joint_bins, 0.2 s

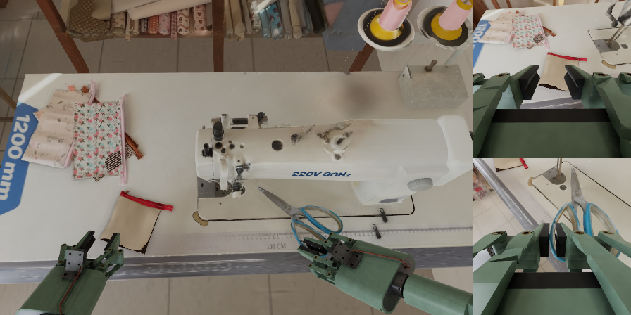R joints 156 -83 -70 -91 31 124 -24, 683 -191 87, 43 49 -76, 75 -66 0, 8. L joints 22 78 -53 -105 -24 108 -54, 727 220 91, 73 -13 -67, -16 -99 0, 38. Torso joints 321. Camera 586 -10 793, 40 -6 -92, -7 -100 4

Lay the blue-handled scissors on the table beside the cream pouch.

127 125 125 130 125 123 129 0 128 128 128 128 128 128 128 136 128
